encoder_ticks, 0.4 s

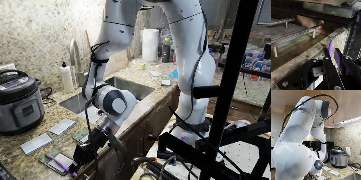R joints 3 21 32 -151 139 138 -101, 313 363 21, 23 81 -54, -1 56 83, 16. Camera -89 639 577, 42 -78 -47, -88 -48 0
2078,2285,2408,329,3625,3620,900,16

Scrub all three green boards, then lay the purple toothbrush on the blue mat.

2075,2279,2408,323,3617,3629,910,20
